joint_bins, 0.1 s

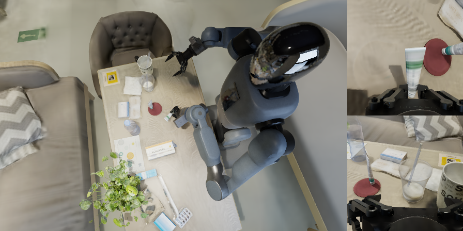R joints -116 71 71 135 25 -28 -30, 306 -345 157, 80 19 -57, 24 -97 2, 103. L joints 26 -67 44 -117 -116 -19 -76, 334 -107 49, 35 -36 -87, 38 -79 48, 17. Camera 385 259 1260, -5 -28 -96, -98 18 0

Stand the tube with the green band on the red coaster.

128 128 128 128 128 128 128 255 119 123 143 132 147 139 128 23
